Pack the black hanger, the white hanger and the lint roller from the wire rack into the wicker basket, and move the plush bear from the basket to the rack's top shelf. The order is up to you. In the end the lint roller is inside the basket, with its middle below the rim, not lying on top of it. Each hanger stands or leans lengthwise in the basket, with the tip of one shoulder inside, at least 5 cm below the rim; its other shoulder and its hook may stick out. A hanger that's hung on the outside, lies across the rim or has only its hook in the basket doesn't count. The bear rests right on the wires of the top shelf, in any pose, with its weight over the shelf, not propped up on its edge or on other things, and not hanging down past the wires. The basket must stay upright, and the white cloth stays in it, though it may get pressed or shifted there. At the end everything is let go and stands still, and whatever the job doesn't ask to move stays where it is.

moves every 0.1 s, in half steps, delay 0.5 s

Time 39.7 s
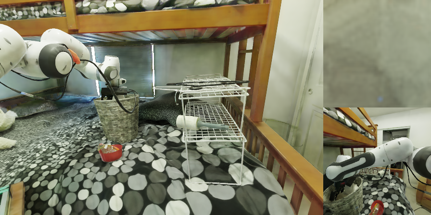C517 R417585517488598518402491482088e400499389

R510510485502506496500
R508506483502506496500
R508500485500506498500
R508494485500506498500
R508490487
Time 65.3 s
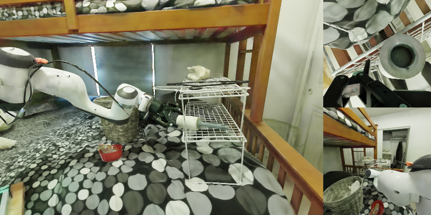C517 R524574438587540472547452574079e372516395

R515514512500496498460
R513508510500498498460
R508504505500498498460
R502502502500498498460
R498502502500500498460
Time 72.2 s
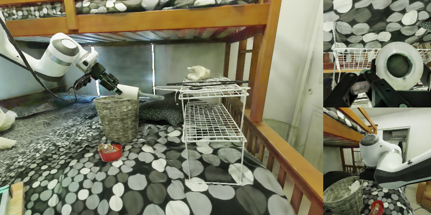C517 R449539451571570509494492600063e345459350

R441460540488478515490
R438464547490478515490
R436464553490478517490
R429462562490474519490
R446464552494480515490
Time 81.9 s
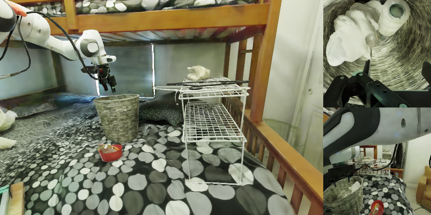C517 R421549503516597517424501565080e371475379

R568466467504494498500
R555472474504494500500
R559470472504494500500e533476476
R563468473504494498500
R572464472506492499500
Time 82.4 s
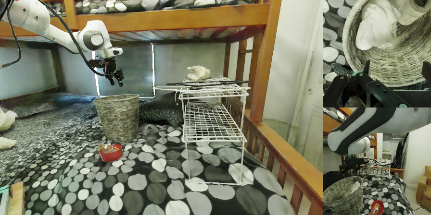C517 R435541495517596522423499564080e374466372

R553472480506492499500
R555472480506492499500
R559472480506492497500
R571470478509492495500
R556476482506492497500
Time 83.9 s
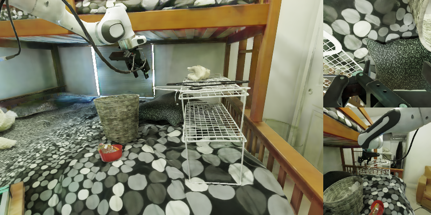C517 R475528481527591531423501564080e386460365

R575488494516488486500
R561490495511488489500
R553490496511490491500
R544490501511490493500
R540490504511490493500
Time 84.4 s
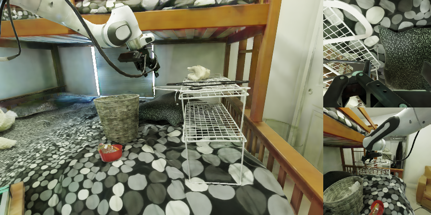C517 R488526478534587536423504563080e389460365

R536494504509490493500
R532494504507490493500
R528496505507492495500
R523496507507492495500
R523498507506492497500
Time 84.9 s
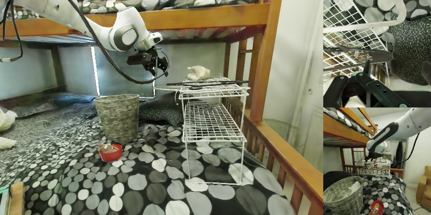C517 R499525476540581542422507562080e393460364

R523498507504492496500
R526498505505494494500
R519498508504494496500
R515498510504494496500
R509500511502494498500
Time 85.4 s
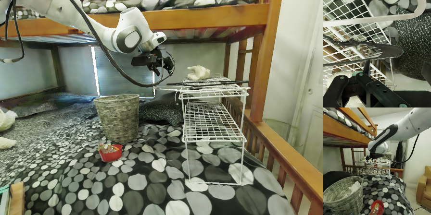C517 R505524475542578546421508560080e395460364

R509500511502494498500
R509500511502494498500
R509500511502494498500
R509500509
R507498507
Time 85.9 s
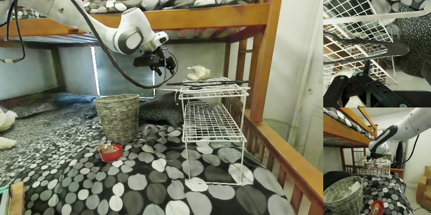C517 R507524474543577547420508560080e396460364

R505496509
R505496509
R503498506
R502502504
hold
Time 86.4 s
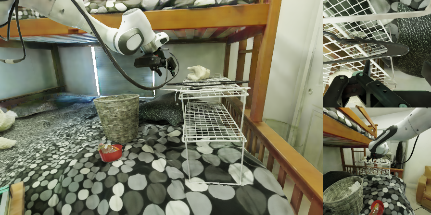C517 R507524474542577548419507558080e397461364

hold
hold
hold
hold
hold
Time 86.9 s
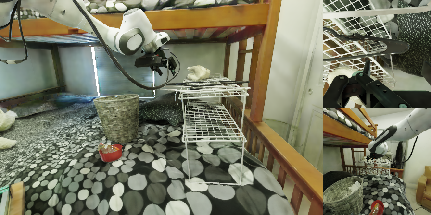C517 R508524476542576549419508558080e397461364

R503524510
R506544519
R509558527498502500500
R513552526
R517542526
R519532524
R520524522
R516514518
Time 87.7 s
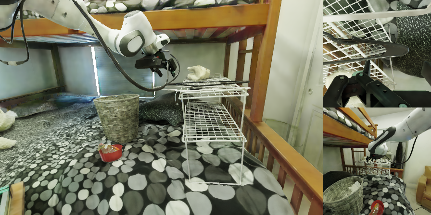C517 R508528477541577548419507558080e398463366

R514512518
R512510517
R510510517
R510512515
R512512515
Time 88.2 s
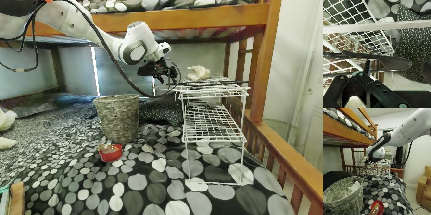C517 R510536480542578547419508559080e400468371

R511510513
R509504511
R505500509
R503496508
R501496506
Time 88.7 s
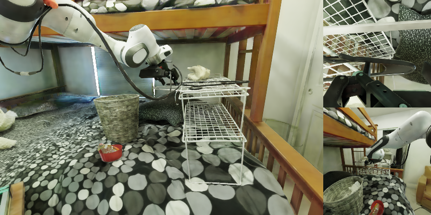C517 R512539482542578547420508559080e401471373

R501496506
R502498504
R502498502502500500460
R500500502500500500460
R500500500500500500460
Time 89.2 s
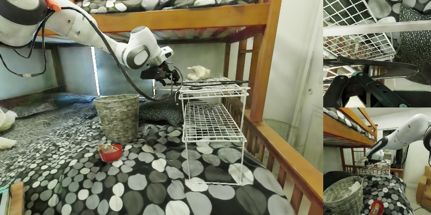C517 R513540483542577547420508559080e402472374

R500500500500500500460
R500500500500500500460
R500500500500500500460
R500500500500500500460
hold
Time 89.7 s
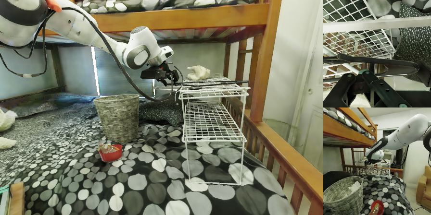C517 R513539483543577548420508559064e402472374

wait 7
R498478502
R498454502
R488424499
R475404489
R454392477
R435384469495502506490
R441418467495504506490
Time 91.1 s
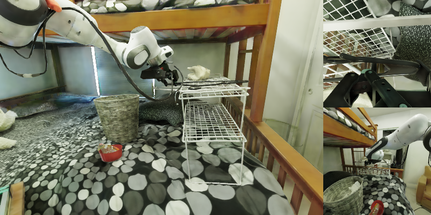C517 R513537484543576549419508559061e402472373

R456456465495504508490
R472494463495506508490
R484514462493506507490
R488516464493506507490
R487510468493506505490
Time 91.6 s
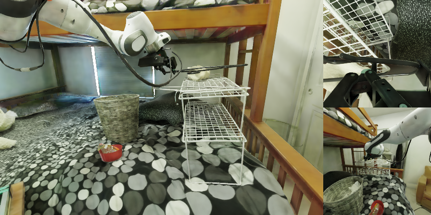C517 R510520486544574551418510557061e399468371

R487504474495504506490
R486498482497502506490
R491498489
R497498494
hold
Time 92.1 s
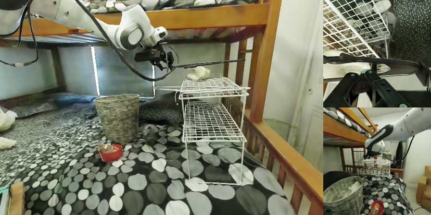C517 R507517484544575550419509557061e397465368

R502502502
R501502506
R501502506
R503500506
R504500504
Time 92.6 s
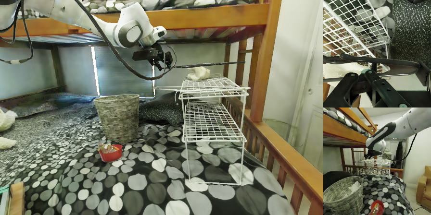C517 R505517481542577548419508558061e396462366

R506500505
R506500505
R506500505
R506500505
R506500505
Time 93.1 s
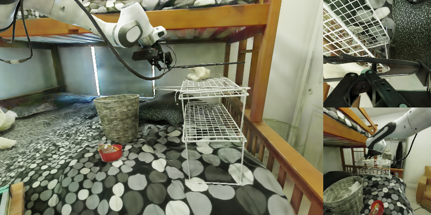C517 R504517481542577548419508558061e396462366

R506500505
R506500505
R506498505
R506498505
R504498502
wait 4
R462466498500502514490
R426434494501504528490
R393402488502504540490
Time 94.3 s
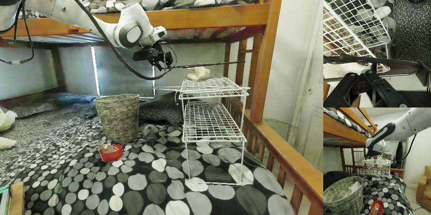C517 R505517482543577548419508558061e396462366

R373380480501504546490
R364374473500504550490
R365378469500504550490
R369384469498506550490
R370390473498506550490
R367392479500506550490
R367392485502504553490
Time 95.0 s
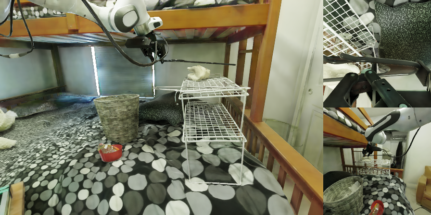C517 R492505483529583548420493560061e395459363

R369392487502504553490
R373390488502504553490
R376390490504504553490
R380390493506502555490
R393404500510500555490
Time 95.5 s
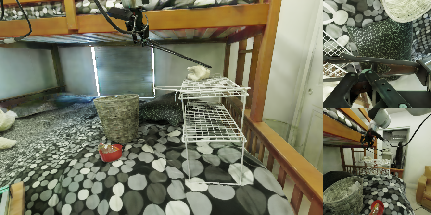C517 R469483479505588547427471562061e394454356

R409418506514498556490
R432442515518496552490
R446458518522496551490
R459474522528494551490
R465482522532492552490
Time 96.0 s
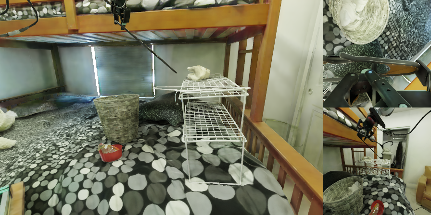C517 R446462477477583550441447561061e397454354

R471486521537492550490
R474486519541492549490
R474484515541492549490
R472484513543492549490
R474484513543492549490
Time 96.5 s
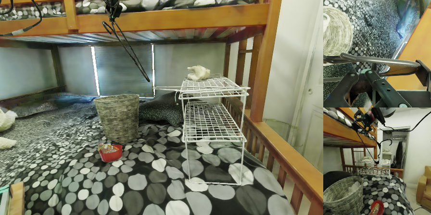C517 R435452480452566559459425551061e400455354

R476484513543494549490
R476494515541496549490
R478506518541498549490
R480538518532506538490
R482566518523512529490
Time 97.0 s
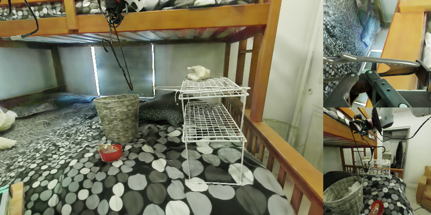C517 R432451486434535566481407531061e401454353

R484584516516516522490
R483564508512516517490e487480470
R481566506509518513490e485478468
R482566502507520511490
R482574500505522511490
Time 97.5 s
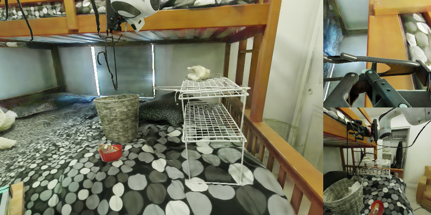C517 R430455491428500569507400507061e401455353

R483562494503518508490
R480568498501518508490
R479572504499520506490
R479580510499522506490
R477566506499520506490
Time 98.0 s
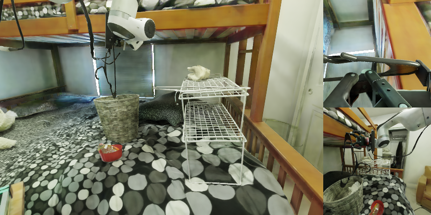C517 R429469496433493574513401502061e401454353

R476568515496518504490
R477570528492520503490
R478578538488520503490
R478566534490516501490
R477568544486516500490
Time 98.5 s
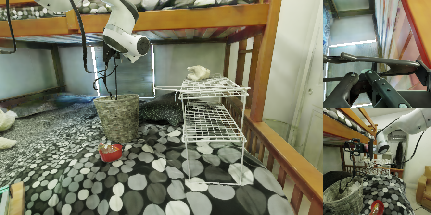C517 R428483499441492580515401501061e399454353

R480568554484516498490
R481568566480516498490
R483554561484514498490
R484554567480514500490
R486558571478514502490
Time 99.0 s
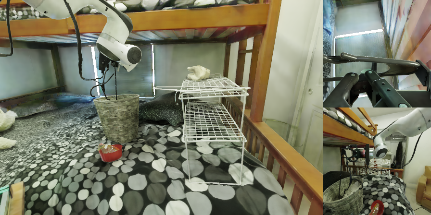C517 R426494505449496586516401505061e397455356

R485566579474516501490
R484560567478512502490
R482566568474512501490
R484570571472512499490
R486572575470514499490
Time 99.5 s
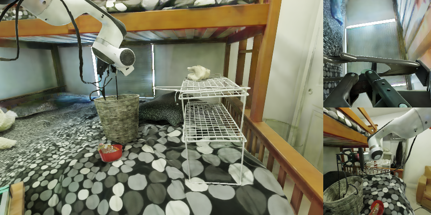C517 R423505516456507590513402514061e395459362

R487566565474512497490
R487560561478510498490
R492552555480510498490
R494544550482510498490
R495536544484510498490
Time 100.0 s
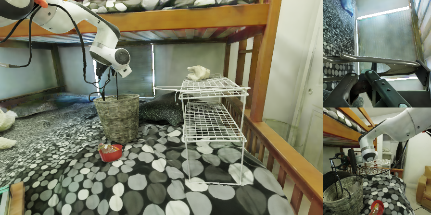C517 R421513527462517591514404524061e393465370

R494528538486510498490
R495524530488508499490
R495520526490508499490e494526519
R495520524492506499490
R494518521492506499490
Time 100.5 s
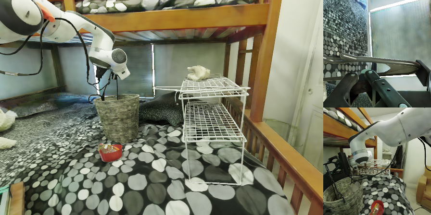C517 R419522536466528590514407534061e391473377

R494518521492506499490
R494514517492506499490
R494512513494506501490
R493508509496506502490
R493506507496504502490
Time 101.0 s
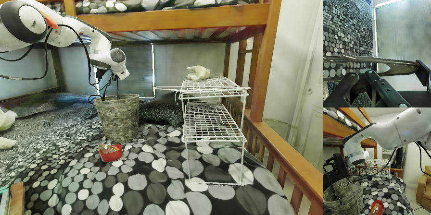C517 R419526540469533589514409538061e391478381

R491504505
R491504505
R494504503
R494504503
R496502502
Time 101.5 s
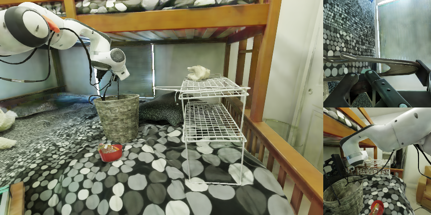C517 R419528542470535589514409540061e391481383

hold
hold
hold
hold
R502506496500500498528
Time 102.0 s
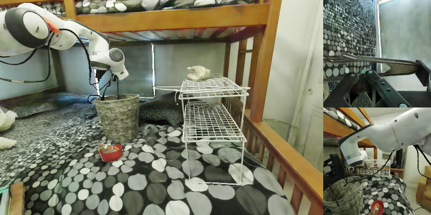C517 R418528543471536589515410541061e390481383

R500512496500500498528
R501518494500500498528
R501520492502500498521
R501520492502500498511
R501514492
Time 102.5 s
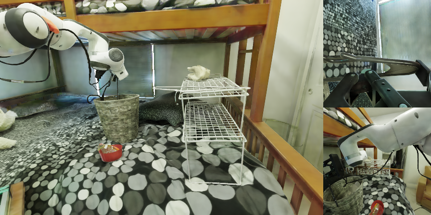C517 R418528543471536589515410541061e390481383

R501508492
R501504492
R501502492
R501502492
R499502492
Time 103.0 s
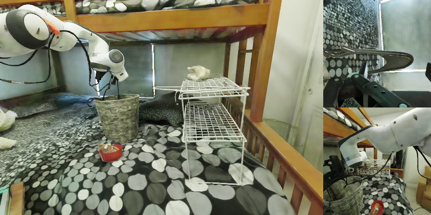C517 R418531543471537588515411542088e390482384

R499500492
R497496494
R499494494
R499492494
R501492494
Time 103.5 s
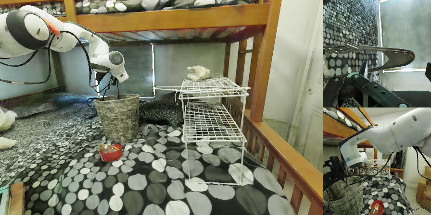C517 R418532543471536589515410541088e390482384

R500496496
hold
hold
hold
hold
